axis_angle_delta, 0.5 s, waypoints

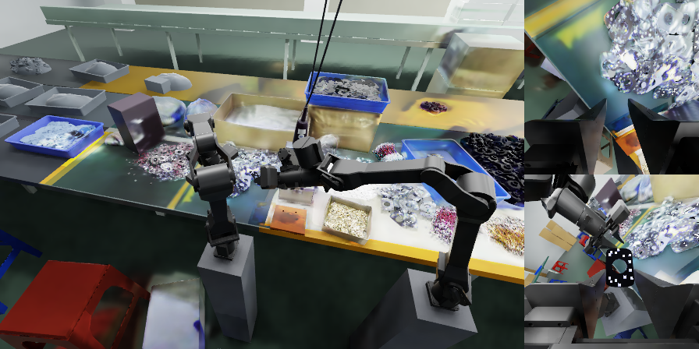R 143 229 192, 15 88 -45, 67 -42 -61, 37. L 196 397 112, 15 -8 -99, 87 -47 17, 31. Camera -371 100 715, 71 17 -68, 23 -97 0

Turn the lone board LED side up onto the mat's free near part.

right position: 1.5 4.3 -8.2; rotation: -0.55 -0.57 0.61 36.1; gripper: 3.1
left position: 0.0 0.0 0.0; rotation: 0.99 0.07 0.07 0.1; gripper: 3.0
